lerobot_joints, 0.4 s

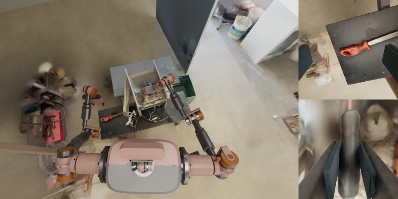R joints 152 -100 -118 -66 31 101 18, 545 -7 260, 24 31 -92, 38 -90 -21, 20. L joints -114 -84 102 -109 -14 131 -18, 450 423 199, -1 0 -100, 0 -100 0, 78. Camera 18 -32 1353, 38 2 -92, 1 -100 -1
{"right_j1.pos": 151.9, "right_j2.pos": -99.6, "right_j3.pos": -118.4, "right_j4.pos": -65.8, "right_j5.pos": 30.9, "right_j6.pos": 101.0, "right_j7.pos": 18.0, "right_grip.pos": 25, "left_j1.pos": -113.6, "left_j2.pos": -84.1, "left_j3.pos": 102.1, "left_j4.pos": -109.0, "left_j5.pos": -13.6, "left_j6.pos": 131.0, "left_j7.pos": -18.1, "left_grip.pos": 100}

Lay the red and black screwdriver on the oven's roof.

{"right_j1.pos": 151.2, "right_j2.pos": -98.7, "right_j3.pos": -121.1, "right_j4.pos": -64.0, "right_j5.pos": 32.9, "right_j6.pos": 97.7, "right_j7.pos": 18.1, "right_grip.pos": 9, "left_j1.pos": -113.6, "left_j2.pos": -84.1, "left_j3.pos": 102.1, "left_j4.pos": -109.0, "left_j5.pos": -13.6, "left_j6.pos": 131.0, "left_j7.pos": -18.1, "left_grip.pos": 100}
